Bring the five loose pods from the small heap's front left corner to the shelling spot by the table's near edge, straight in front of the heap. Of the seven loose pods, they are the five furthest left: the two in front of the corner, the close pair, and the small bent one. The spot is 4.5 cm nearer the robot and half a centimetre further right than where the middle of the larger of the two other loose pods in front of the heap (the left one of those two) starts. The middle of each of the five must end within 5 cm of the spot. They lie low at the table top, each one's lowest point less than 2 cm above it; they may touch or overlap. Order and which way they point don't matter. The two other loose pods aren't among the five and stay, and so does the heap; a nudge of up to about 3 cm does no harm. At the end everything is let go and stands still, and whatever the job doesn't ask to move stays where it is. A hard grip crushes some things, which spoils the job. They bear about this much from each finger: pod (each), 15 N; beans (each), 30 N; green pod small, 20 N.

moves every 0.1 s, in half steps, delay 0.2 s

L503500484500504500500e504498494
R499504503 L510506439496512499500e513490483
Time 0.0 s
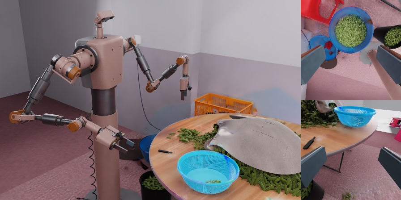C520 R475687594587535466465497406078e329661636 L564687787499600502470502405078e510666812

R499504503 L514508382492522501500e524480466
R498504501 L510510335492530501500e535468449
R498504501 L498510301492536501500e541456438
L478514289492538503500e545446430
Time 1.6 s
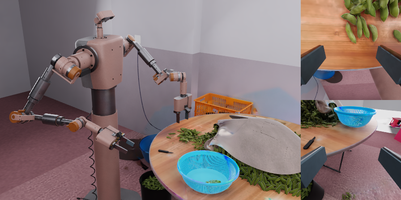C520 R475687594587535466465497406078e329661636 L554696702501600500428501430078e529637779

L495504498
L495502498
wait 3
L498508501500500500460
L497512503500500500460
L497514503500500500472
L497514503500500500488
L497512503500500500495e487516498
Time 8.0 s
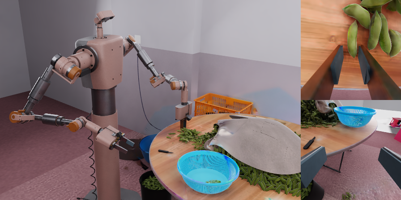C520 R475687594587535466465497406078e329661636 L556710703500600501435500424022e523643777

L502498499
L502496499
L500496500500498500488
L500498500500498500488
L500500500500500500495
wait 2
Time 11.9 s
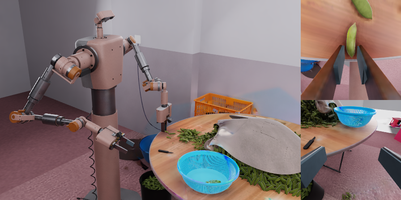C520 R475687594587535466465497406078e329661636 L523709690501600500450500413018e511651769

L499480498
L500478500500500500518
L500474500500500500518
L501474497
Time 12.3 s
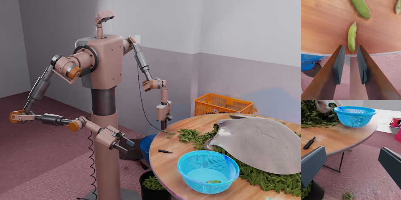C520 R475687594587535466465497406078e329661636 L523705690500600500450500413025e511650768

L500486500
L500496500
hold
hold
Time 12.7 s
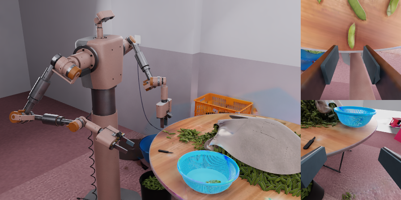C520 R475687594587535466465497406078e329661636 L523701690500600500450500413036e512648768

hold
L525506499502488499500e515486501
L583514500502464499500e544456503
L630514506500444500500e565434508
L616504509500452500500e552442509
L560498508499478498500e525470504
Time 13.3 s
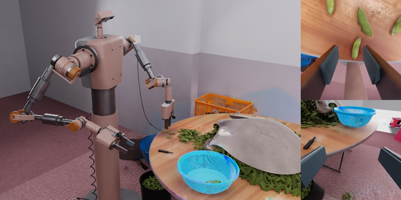C520 R475687594587535466465497406078e329661636 L533703690500600500466500406036e516644768

L514500503
hold
hold
hold
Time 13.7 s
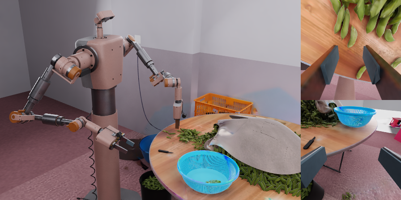C520 R475687594587535466465497406078e329661636 L545702691501600500482500402036e523637769

hold
L497508492500518500493
L495516487500534500493
L497520492500520500500
L499522498e481514490
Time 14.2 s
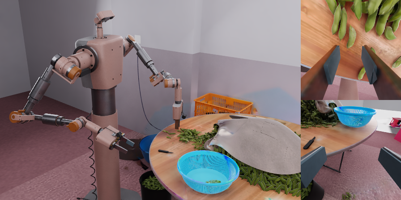C520 R475687594587535466465497406078e329661636 L544704690501600500473500404031e522637769

L500514500e481516490
L497514499
L497516499
L500514500
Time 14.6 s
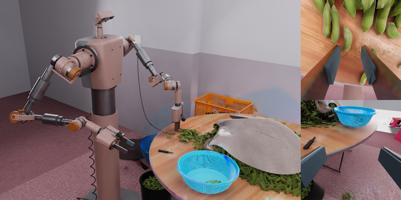C520 R475687594587535466465497406078e329661636 L544707689501600499468500405030e520639768

L500510500
L500506500502500499479
L500502500502500499479e492504495
L500500500500500500494
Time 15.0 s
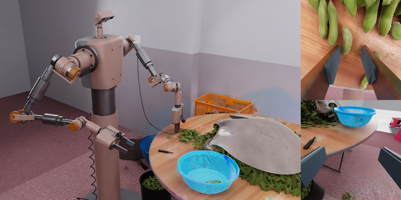C520 R475687594587535466465497406078e329661636 L544709689501600500468500405023e520640768

hold
hold
hold
L497488499
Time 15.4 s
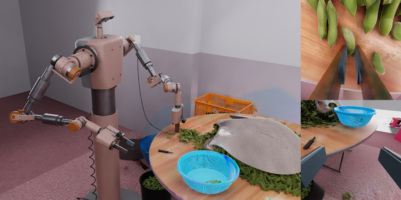C520 R475687594587535466465497406078e329661636 L544710689501600500468500405011e519640767

L496476499
L495472498
L495472498
L497470497
L499478498
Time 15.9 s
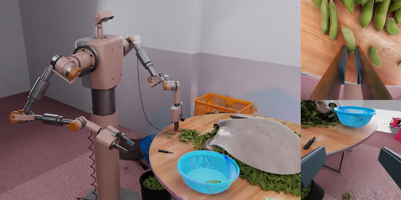C520 R475687594587535466465497406078e329661636 L543706689501600500467501406011e519640767

L499490498
hold
hold
hold
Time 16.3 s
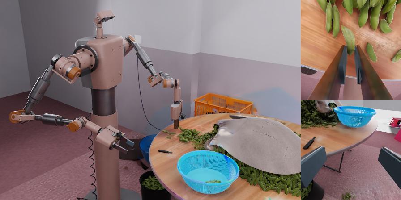C520 R475687594587535466465497406078e329661636 L543703689501600500467501405011e519640767

L472506493498506501500e490514502
L406516481492520503500e469546507
L351520476489530504500e449570512
L370514481491524503500e453558511
L440506492494512502500e476526504
L487502498
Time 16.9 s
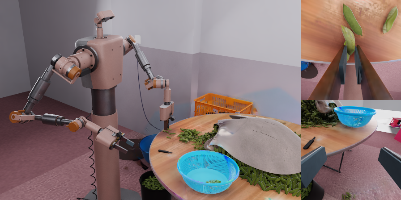C520 R475687594587535466465497406078e329661636 L523705685499600495455495411011e514647768

L500500500
hold
hold
L500510500
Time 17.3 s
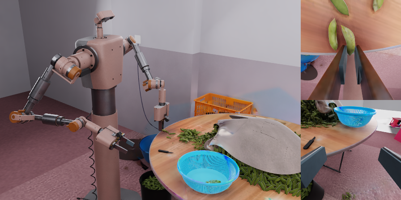C520 R475687594587535466465497406078e329661636 L518705684498600493452493413011e511650768

L500520500
L500518500
L501512502
L498508501e487510498
L498506501500500500507e488508496
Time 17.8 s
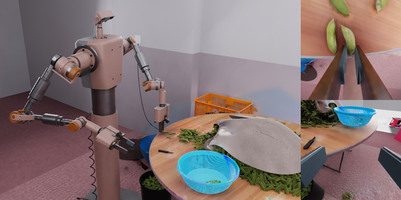C520 R475687594587535466465497406078e329661636 L519708684498600493452493413011e511651769

L497504499501500502507
L499488498
L500476500
L500470500
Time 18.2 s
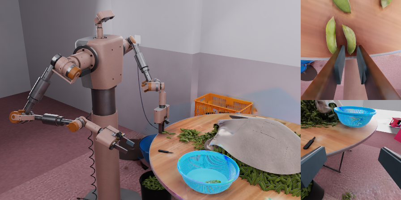C520 R475687594587535466465497406078e329661636 L519709685498600494452494413017e509652769

L499478498
L501478497499500498525
L500474500499500498525
L500476500500500500507
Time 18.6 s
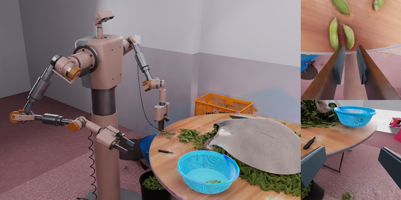C520 R475687594587535466465497406078e329661636 L519704685498600494452493413027e511650768

L499488498
L499496498
hold
hold
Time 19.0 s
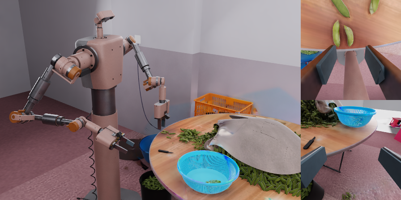C520 R475687594587535466465497406078e329661636 L519701685498600494452494413043e512648768

hold
L520504503e510492503
L572514512506502498500e532472505
L631518527509502497500e553446506
L661510539509498497500e563432509
L654500542508494497500e557432509
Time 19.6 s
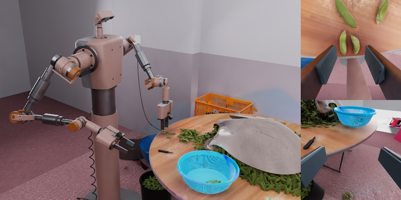C520 R475687594587535466465497406078e329661636 L528703686498600496450496414043e516644768

L608496533504494499500e536452506
L548494515e517480505
L511498502
hold
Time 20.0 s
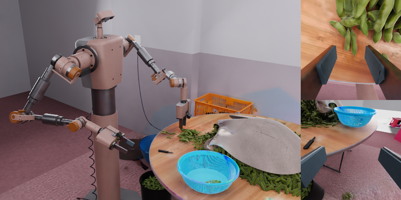C520 R475687594587535466465497406078e329661636 L554703693500600500452500412043e526633770

hold
hold
L497508499500506500492
L497516497500510500492
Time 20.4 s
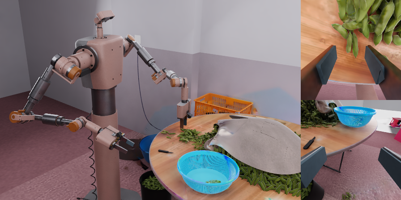C520 R475687594587535466465497406078e329661636 L554703693500600500452500412043e526633770

L497520497500506500500
L497524499
L498516501e485518495
L500512500e485518493
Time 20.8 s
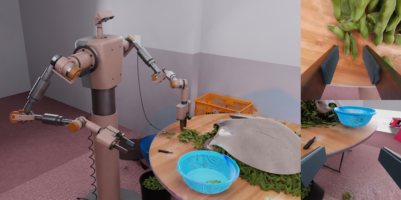C520 R475687594587535466465497406078e329661636 L554705692500600500448500414036e525633769

L499516498
L498514501
L499510503
L500506500500500500482
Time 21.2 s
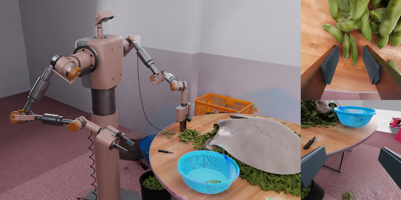C520 R475687594587535466465497406078e329661636 L554708692500600500448500415036e523636768

L500502500500500500482
L501502502502500499494
hold
hold
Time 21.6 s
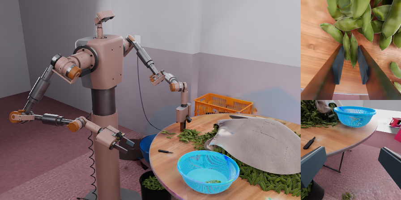C520 R475687594587535466465497406078e329661636 L554710693500600500448500415019e523636768

hold
L498488501
L496476501
L496472499
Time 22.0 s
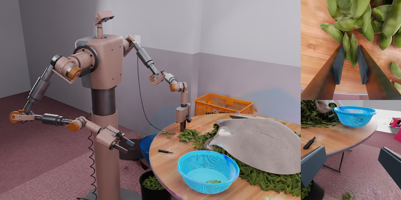C520 R475687594587535466465497406078e329661636 L554709693500600500448500415019e523636768

L496472501
L498470501
L498480501
L500492500
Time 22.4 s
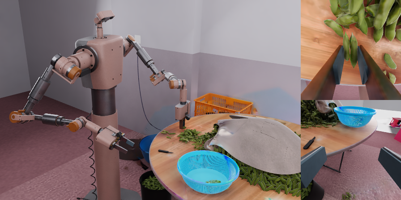C520 R475687594587535466465497406078e329661636 L552704693500600501447501415019e523636769

hold
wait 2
L497500497498504501500e499504503
L486502490497516499500e496506501
L472506482496530499500e493510498
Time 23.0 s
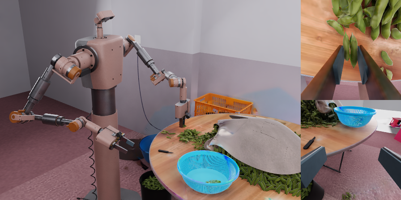C520 R475687594587535466465497406078e329661636 L552702693500600500447500415019e524635769

L461508476496542499500e488512496
L450510469494550500500e485514493
L440510464492556501500e483516494
L436508464492560501500e483518494
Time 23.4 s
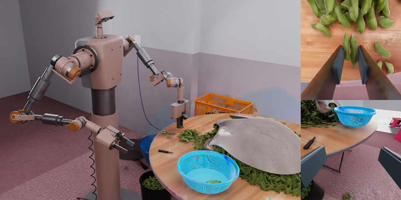C520 R475687594587535466465497406078e329661636 L547703689500600497428498431019e522637769

L434506464491562499500e480518492
L435506466491558499500e481518494
L438504471491554499500e483516495
L447502477493544498500e486514497
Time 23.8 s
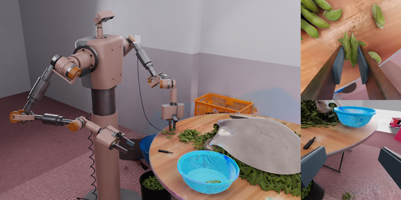C520 R475687594587535466465497406078e329661636 L534705681498600492404495471019e519641768

L459502481493532498500e489510498
L474502488496520499500e493506498
L490502497500508500500e497502499
hold
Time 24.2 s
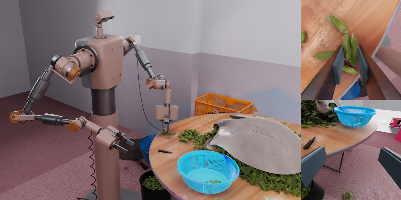C520 R475687594587535466465497406078e329661636 L524705677496599487400496500019e516643767

hold
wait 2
L497510499
L497518499
L498516501
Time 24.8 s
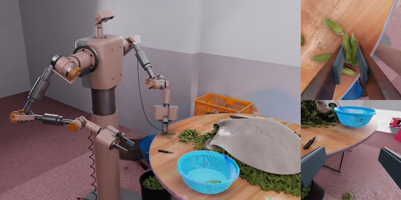C520 R475687594587535466465497406078e329661636 L523705676495599487400496503019e516643766

L500510500
L500508500
L500506500500500500507e492510501
L500504500500500500507
